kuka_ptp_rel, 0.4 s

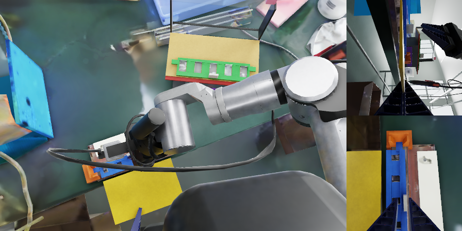R joints -88 -24 94 -95 -80 38 -98, 266 147 82, -9 52 -85, 99 17 1, 18. L joints 27 21 -45 -53 17 -81 12, 104 143 22, 94 -33 0, 0 0 100, 3. Camera 152 36 919, 24 -4 -97, -15 -99 0

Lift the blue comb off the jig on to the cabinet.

R: PTP_REL {A1 2.48, A2 -0.83, A3 1.39, A4 1.31, A5 0.32, A6 -1.85, A7 -2.90}
R: GRIP(18.4)
L: GRIP(0.0)
